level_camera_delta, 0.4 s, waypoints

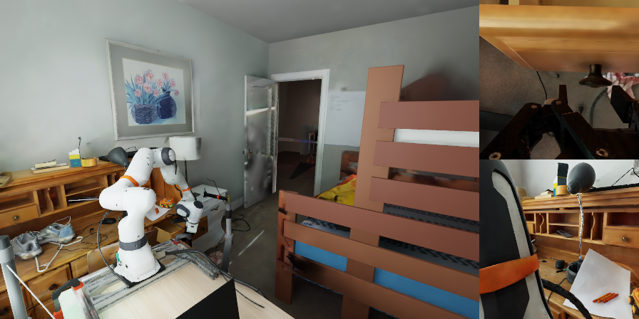R -384 912 1479, -34 91 23, 57 1 82, 51. Camera 971, 0 21 98, 100 0 0

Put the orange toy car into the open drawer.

R502474503501500500499
